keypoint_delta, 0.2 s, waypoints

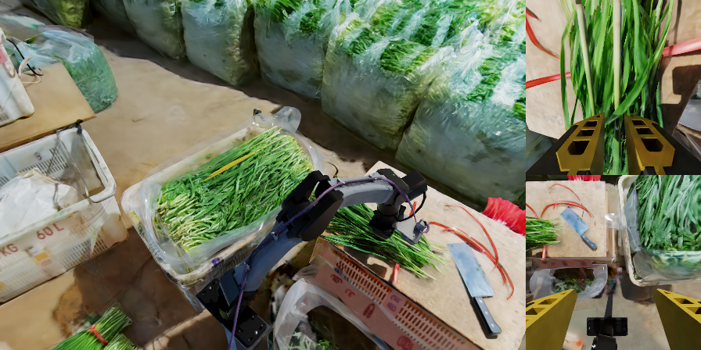R 574 604 131, 32 88 35, 74 0 -68, 93. L 369 851 577, 24 96 11, -61 24 -76, 20. Camera 929, 0 73 69, 100 0 0

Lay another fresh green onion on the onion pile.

R500500500 L477448489515498506519489511
